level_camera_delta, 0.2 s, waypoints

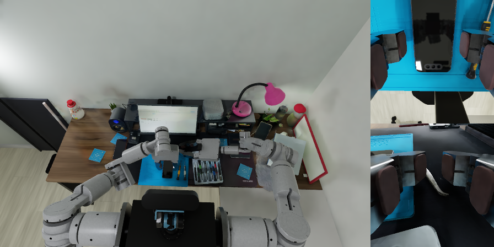R -29 1306 679, -94 30 18, 20 5 98, 32. L -108 1300 537, -1 100 -1, 100 1 -6, 90. Camera 1334, 1 82 57, 100 -1 0

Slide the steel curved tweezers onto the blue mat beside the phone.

R500504500500500500501 L499478500500500500504
